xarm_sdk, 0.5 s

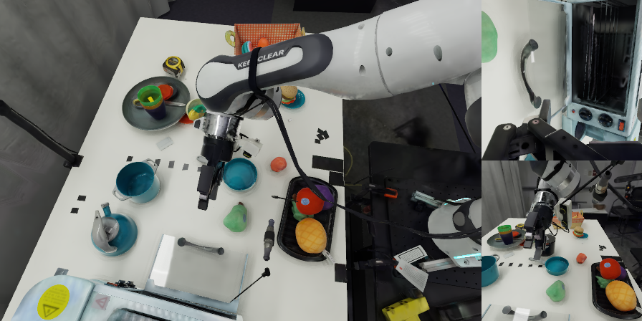R 673 71 193, 6 84 -54, 5 54 84, 88. Camera 563 245 832, 7 -43 -90, -99 -16 0
arm.set_servo_cartesian([673.5, 70.7, 193.3, 122.8, -0.4, 175.7])
arm.set_gripper_position(847)

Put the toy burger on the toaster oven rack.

arm.set_servo_cartesian([663.8, 72.7, 199.0, 122.0, -0.4, 176.2])
arm.set_gripper_position(850)
